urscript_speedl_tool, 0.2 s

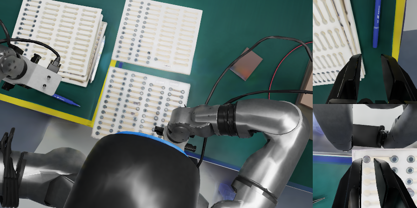R 39 667 -15, -9 92 -37, -97 0 24, 14. L -301 580 156, -9 100 3, -39 -1 -92, 24. Camera 688, 0 99 16, 100 0 0

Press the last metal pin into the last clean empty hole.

speedl(in_tool([-0.003, 0.003, 0.007, 0.00, 0.00, 0.00]), a=5) # right
rq_move(212) # right
speedl(in_tool([0.000, 0.000, 0.000, 0.00, 0.00, 0.00]), a=5) # left
rq_move(182) # left
